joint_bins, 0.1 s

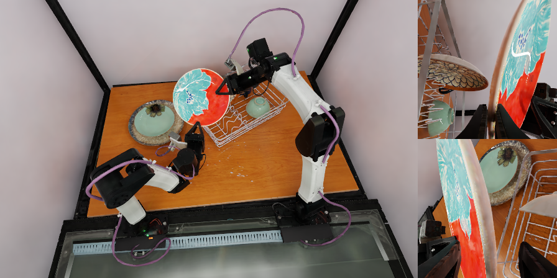R joints 18 115 117 -59 -44 0, 413 -33 272, 12 80 -59, 59 -54 -60, 49. L joints -55 94 25 76 -43 -86, 316 66 197, 98 -18 7, -7 0 100, 5. Camera -161 36 883, 52 -1 -86, -6 -100 -3

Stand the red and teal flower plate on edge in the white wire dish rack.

128 128 128 128 128 128 16 128 128 128 128 128 128 0
